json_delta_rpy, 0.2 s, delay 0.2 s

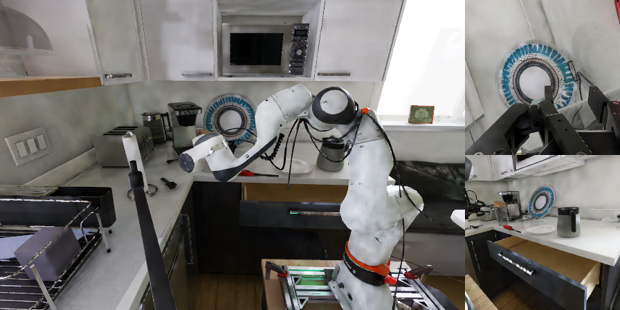R 449 492 188, 93 -32 -21, -10 34 -94, 44. Camera -516 425 559, 92 2 -38, 3 -100 0

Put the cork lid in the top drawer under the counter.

{"arm": {"position": {"x": 7.4, "y": 17.9, "z": 8.7}, "rotation": {"roll": 1.2, "pitch": -0.7, "yaw": 1.4}}}
